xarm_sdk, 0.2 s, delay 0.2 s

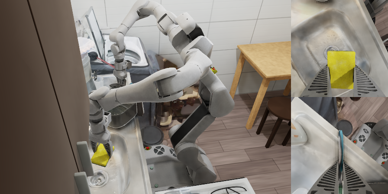R 318 -362 18, 0 0 -100, -59 81 0, 11. L 491 276 123, 0 0 -100, -86 52 0, 73. Base. Head 0 41. Camera 440 1064 1102, -16 -76 -63, -98 20 0
right.set_servo_cartesian([318.3, -362.2, 17.9, 179.8, 0.0, -144.0])
right.set_gripper_position(75)
left.set_servo_cartesian([491.0, 276.5, 122.6, -179.9, -0.2, -121.0])
left.set_gripper_position(514)
base.move(0.0, 0.0, 0.0)
head.move(0.0, 41.0)

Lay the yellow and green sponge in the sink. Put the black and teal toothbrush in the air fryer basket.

right.set_servo_cartesian([318.4, -362.0, 18.0, 179.8, -0.1, -144.0])
right.set_gripper_position(35)
left.set_servo_cartesian([505.3, 283.2, 88.6, -179.3, 0.1, -120.4])
left.set_gripper_position(479)
base.move(-0.1, -0.2, 0.0)
